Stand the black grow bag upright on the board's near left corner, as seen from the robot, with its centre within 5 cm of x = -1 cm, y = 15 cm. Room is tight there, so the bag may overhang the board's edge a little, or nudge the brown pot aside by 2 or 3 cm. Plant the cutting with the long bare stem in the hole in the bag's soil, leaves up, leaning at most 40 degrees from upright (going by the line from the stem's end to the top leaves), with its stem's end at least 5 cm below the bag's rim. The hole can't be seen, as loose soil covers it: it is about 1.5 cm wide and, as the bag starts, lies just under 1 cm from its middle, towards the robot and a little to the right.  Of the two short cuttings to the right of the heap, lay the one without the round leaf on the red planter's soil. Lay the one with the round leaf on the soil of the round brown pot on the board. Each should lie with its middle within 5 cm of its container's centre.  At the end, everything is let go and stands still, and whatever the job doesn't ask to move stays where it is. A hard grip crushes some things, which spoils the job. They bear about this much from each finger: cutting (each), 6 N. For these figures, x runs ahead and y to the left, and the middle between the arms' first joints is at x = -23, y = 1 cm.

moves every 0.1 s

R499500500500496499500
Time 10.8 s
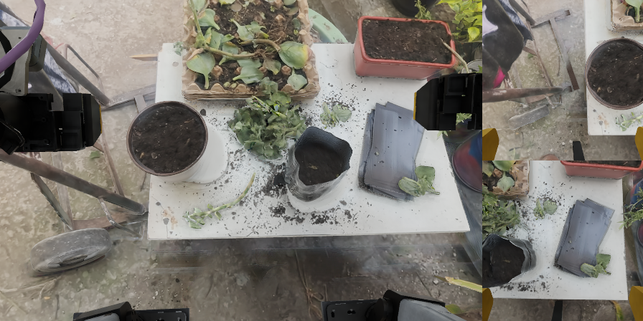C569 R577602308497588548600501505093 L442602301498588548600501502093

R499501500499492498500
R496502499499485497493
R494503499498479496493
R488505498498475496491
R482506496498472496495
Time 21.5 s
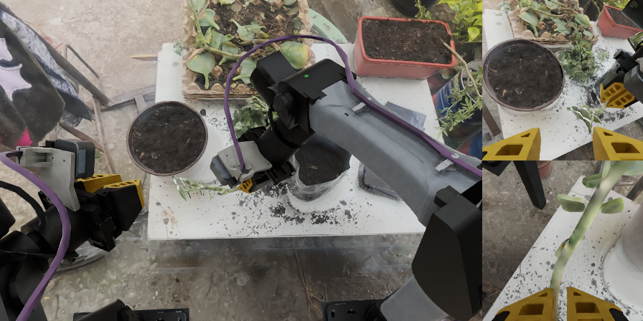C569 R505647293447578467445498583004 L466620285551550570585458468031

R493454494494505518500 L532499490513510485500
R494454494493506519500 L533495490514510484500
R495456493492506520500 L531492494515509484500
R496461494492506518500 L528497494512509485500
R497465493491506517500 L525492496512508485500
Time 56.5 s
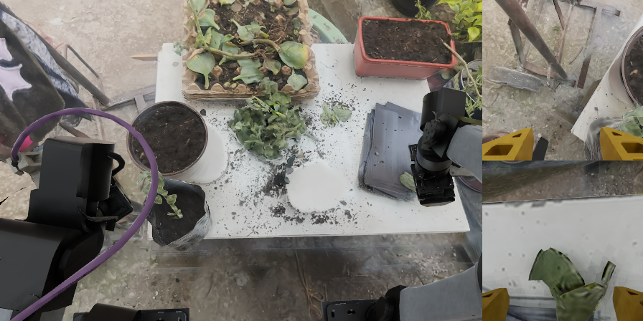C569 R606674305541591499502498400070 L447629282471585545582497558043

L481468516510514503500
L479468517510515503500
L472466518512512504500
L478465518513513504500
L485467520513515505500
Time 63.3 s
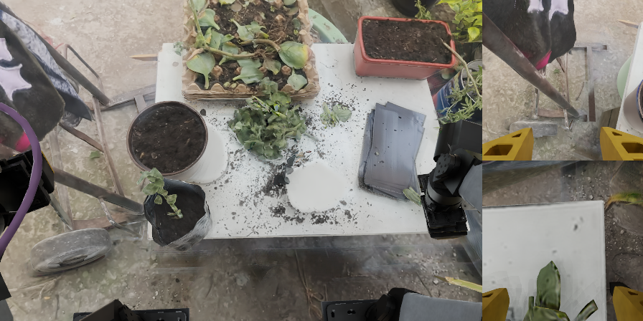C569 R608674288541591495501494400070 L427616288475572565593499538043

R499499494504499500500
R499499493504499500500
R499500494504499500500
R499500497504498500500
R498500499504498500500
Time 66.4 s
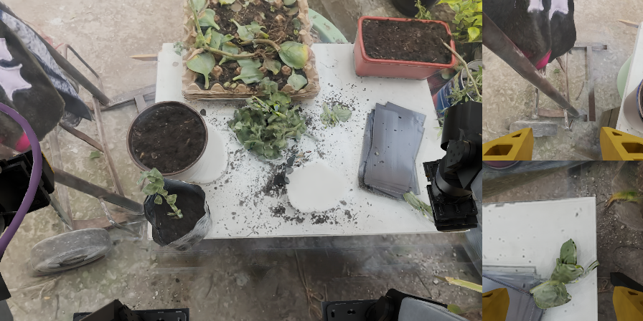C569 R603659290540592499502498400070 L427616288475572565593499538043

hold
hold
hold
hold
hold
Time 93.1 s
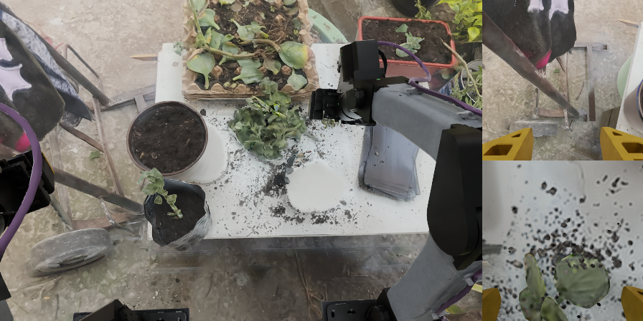C569 R560675346505591540600498492082 L427616288475572565593499538043

R502510496
R502508496
R502505498
hold
hold
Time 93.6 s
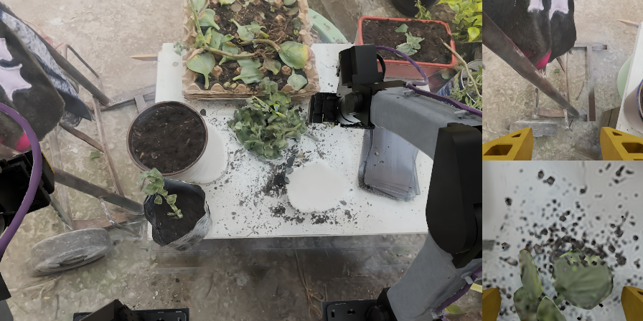C569 R561677345505592540600498492082 L427616288475572565593499538043

hold
hold
hold
R500501499499500500476
R500501499499500500476
R500500499499500500486
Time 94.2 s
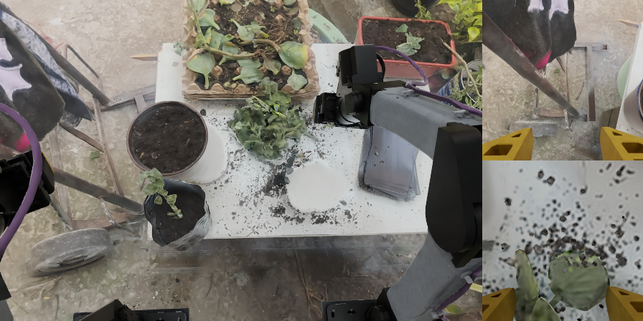C569 R561677345505592539600498492059 L427616288475572565593499538043

hold
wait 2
R500492500
R500484500
R500469500
R499454501
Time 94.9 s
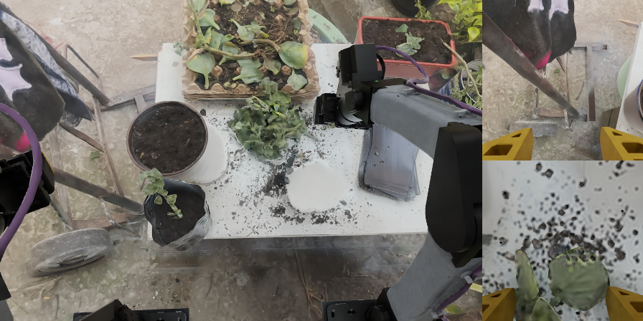C569 R561676344506593536600497492059 L427616288475572565593499538043

R499456503
R499461504504500500500
R500471503504500500500
R500477503504500500500
R500477504505500500500
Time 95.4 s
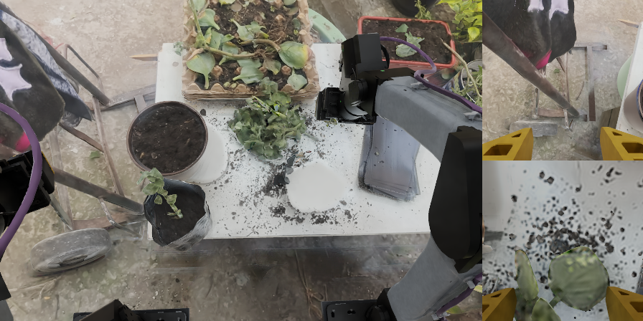C569 R561672344506594535600497492059 L427616288475572565593499538043

R500476506505500500500
R500478506505500500500
R500483506504500501500
R500492503
hold
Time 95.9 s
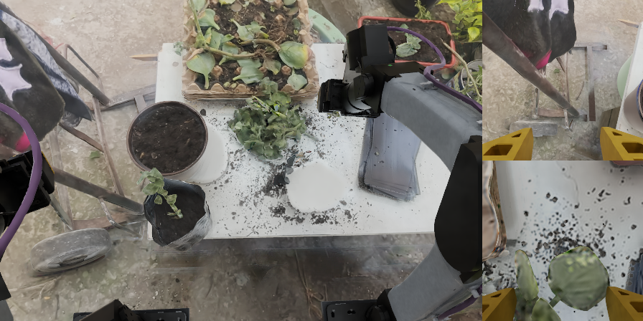C569 R561665345505592539600498492059 L427616288475572565593499538043

R500502499
R500502500
R500502500
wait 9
R496491496
R493481491
R476467483500499500500
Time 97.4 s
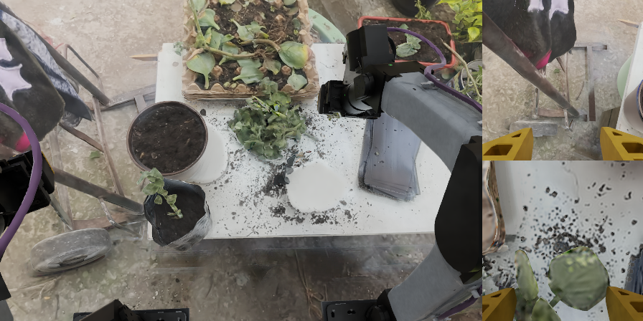C569 R560665344505593537600498492059 L427616288475572565593499538043

R461453478
R452454478502499500500
R456463479
R467476478499505498500
R483488483498507497500
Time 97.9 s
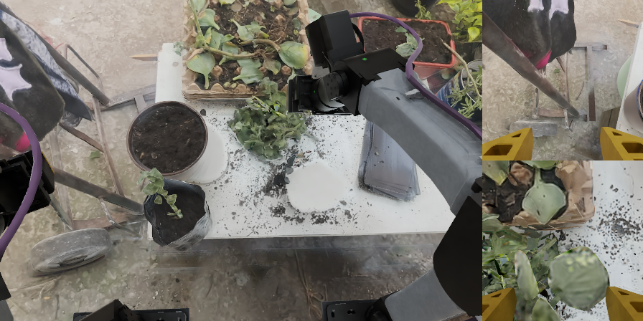C569 R540651338499592540600501500059 L427616288475572565593499538043

R482488484499507496500
R478485486500506496500
R469482486501505497500
R476487489501505497500
R478493488500506496500
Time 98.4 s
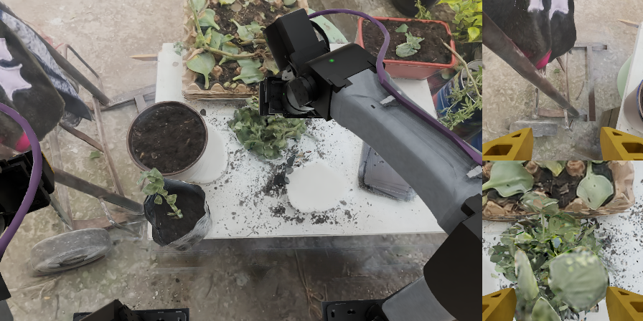C569 R527644333498591541600502502059 L427616288475572565593499538043

R478497488499507495500
R471496488499506495500
R476502490498505495500
R478505489497506495500
R478506489497507494500
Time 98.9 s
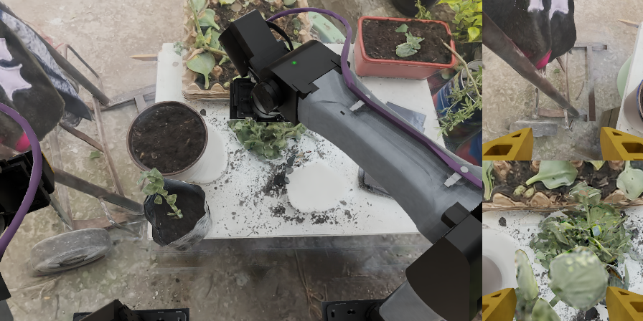C569 R513640329497591541600502502059 L427616288475572565593499538043

R471504489498506494500
R476505490499505494500
R477507489499505494500
R477508491499506493500
R470507491499506494500
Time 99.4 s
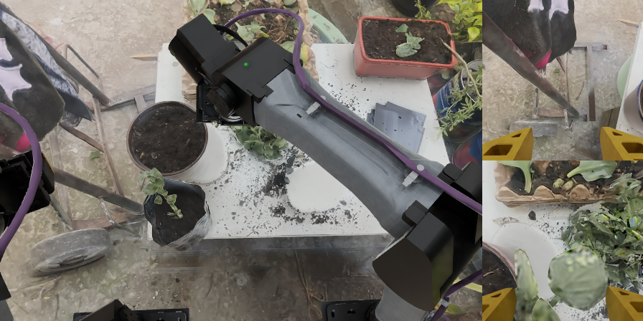C569 R499638326497591541600503502059 L427616288475572565593499538043

R477509491499505494500
R478510489498505493500
R478510491499505492500
R471509492499505492500
R478512490499504492500
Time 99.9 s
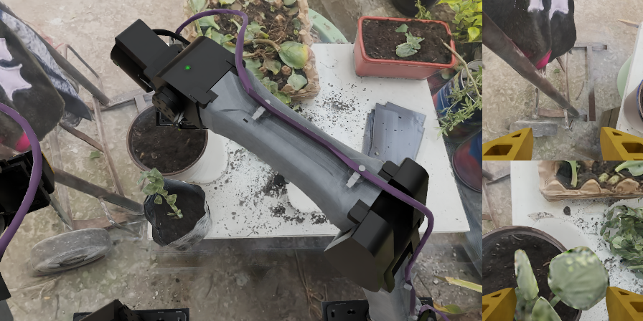C569 R483636323495591541600504503059 L427616288475572565593499538043

R480517488499504492500
R480519490499505492500
R476519492500504492500
R484519493500504492500
R500529493499504490500
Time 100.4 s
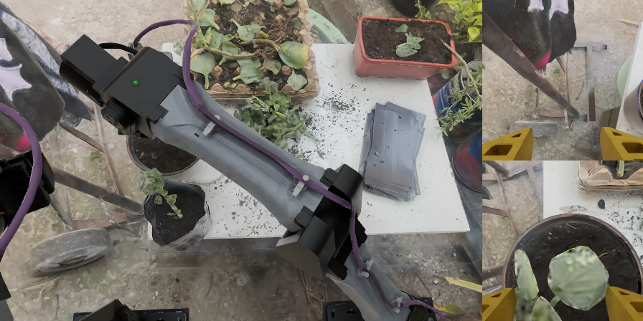C569 R470638320493591540600505504059 L427616288475572565593499538043

R511533496499505490500
R512536500500505491500
R509529502502504494500
R504516506505504498500
R503508507506504500500
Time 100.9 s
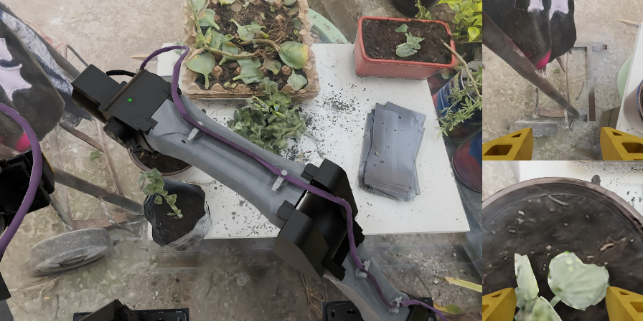C569 R472651318502594535600496504059 L427616288475572565593499538043

R503502507506504500500
R504500506506504500500
R505499505506504500500
R507502504505504499500
R507499504505504499500
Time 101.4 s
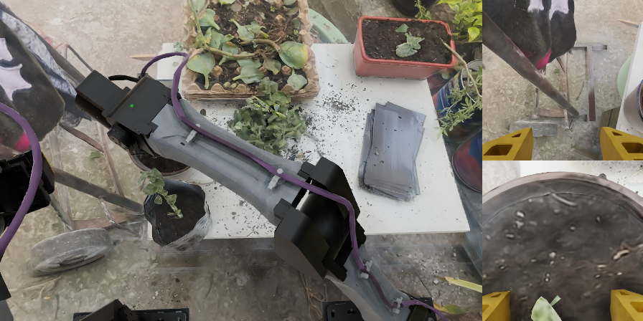C569 R471654318501593536600498504059 L427616288475572565593499538043

R507498504505504499500
R507497503505504499500
R507497504505504499500
R507497504505504498500
R507497504504504498500
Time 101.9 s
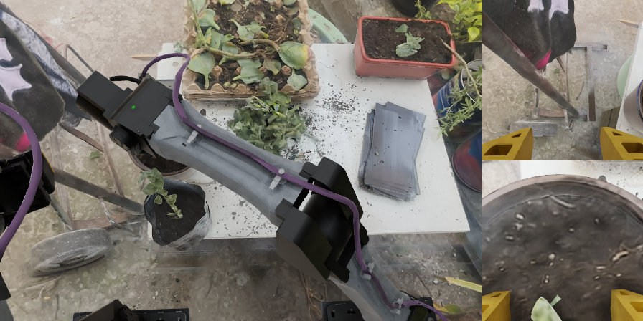C569 R471654319501593537600498503059 L427616288475572565593499538043

R507497503504503498500
R506498501503502498500
R504498500
R501498500
hold
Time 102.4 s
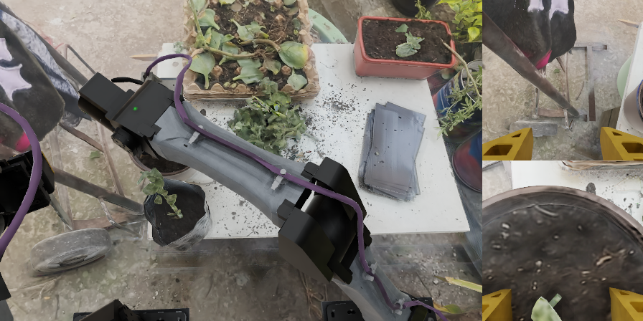C569 R473654320504591541600496500059 L427616288475572565593499538043

R499499498
R499499498
R499499498
R499499498
R499499498
R499499499
hold
hold
hold
R498499500
R498499500
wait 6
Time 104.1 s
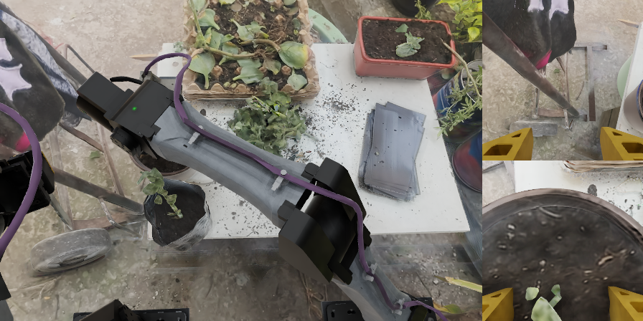C569 R473653320503591541600497500059 L427616288475572565593499538043

R500501499499500500511
R500501499499500500511
R500502499499500500507
R501503499
R501503499
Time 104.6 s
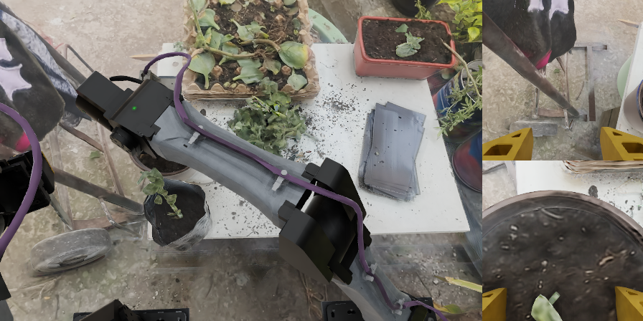C569 R473652320502591541600497500069 L427616288475572565593499538043

R501503499
R501495499
R501486499
R507472498501497500506
R513465496502493500506
R532464490502489498509
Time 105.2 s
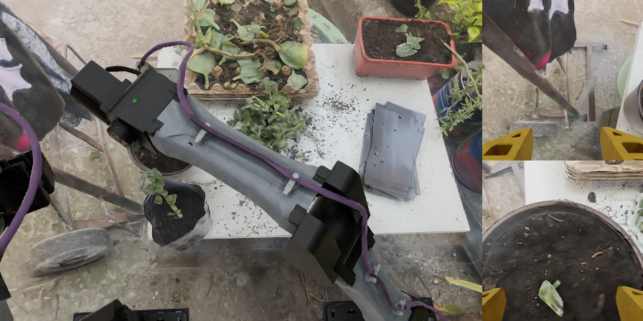C569 R474645319500591542600498503076 L427616288475572565593499538043

R547459487504487499506
R550462488504487500516
R543467496506489503513
R535477501505491503508
R533487499504491502500
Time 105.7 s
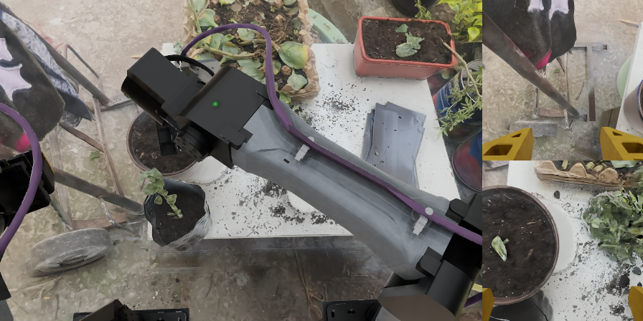C569 R493630312495589544599497516092 L427616288475572565593499538043

R533488497503491501500
R534486496504491502500
R534483496505491503500
R535483496505491503500
R535485496504491502500
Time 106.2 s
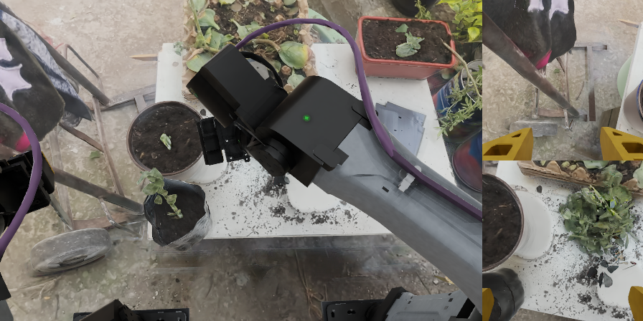C569 R509622308490588546597498525092 L427616288475572565593499538043

R535488496504490502500
R533491495504490501500
R529494495503490501500
R521496497503491501500
R517501498503491501500
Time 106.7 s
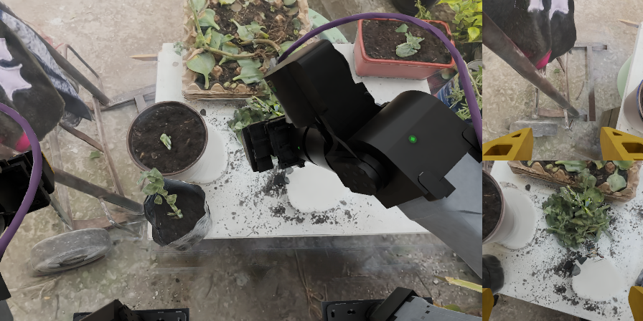C569 R523617304485586549595498532092 L427616288475572565593499538043

R514506499502491500500
R512506500503491501500
R508504503504492502500
R505503503504492502500
R503502504504493503500
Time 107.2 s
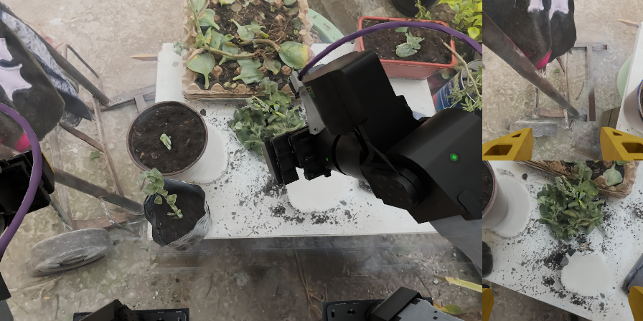C569 R529618302482586548592497540092 L427616288475572565593499538043

R503502505504493503500
R504503505504494503500
R502502505504495502500
R499502506503496502500
R496502507503497502500
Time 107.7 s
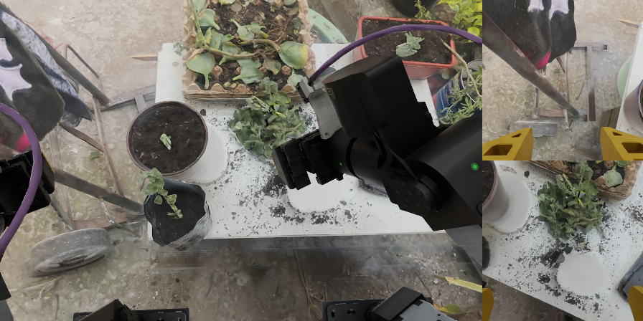C569 R531618301479585548590497544092 L427616288475572565593499538043

R496503508503498503500
R496503508503498503500
R497503508502499503500
R497501507502499502500
R497498505502499502500
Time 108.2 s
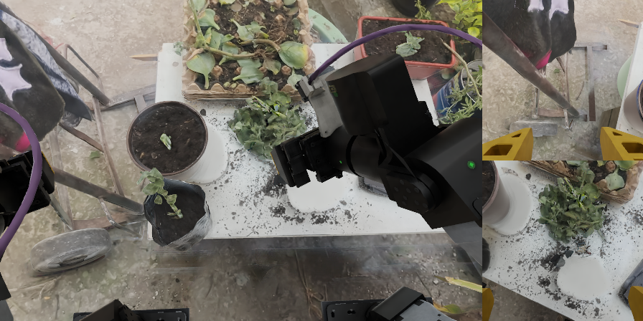C569 R531618302477584549589498545092 L427616288475572565593499538044

R497500503
hold
hold
hold
hold
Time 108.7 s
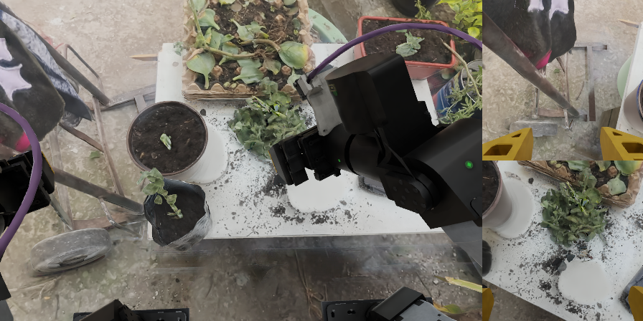C569 R530618303476583550589498546092 L427616288475572565593499538044

hold
hold
hold
hold
hold
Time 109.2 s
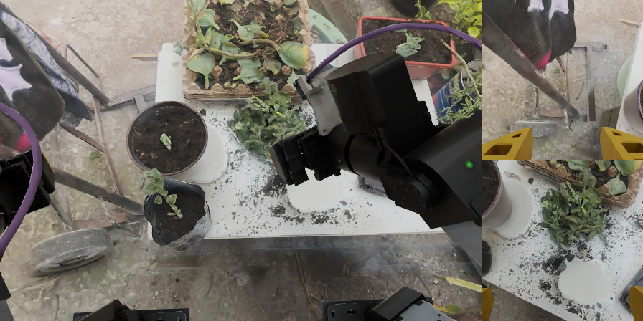C569 R530618303476583550589498546092 L427616288475572565593499538044

hold
hold
hold
hold
hold
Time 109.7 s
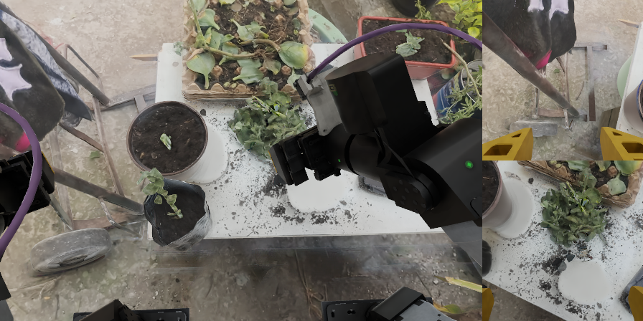C569 R530618303476583550589498546092 L427616288475572565593499538044

done
